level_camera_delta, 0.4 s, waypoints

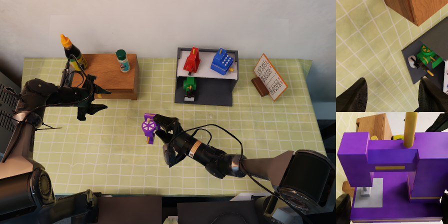R -38 685 254, -79 15 60, -1 -97 23, 76. L -217 657 338, 55 77 33, 32 -56 77, 42. Camera 861, -1 91 40, 100 1 0

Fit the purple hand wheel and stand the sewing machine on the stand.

R579505508464538521459 L458524525521546526499
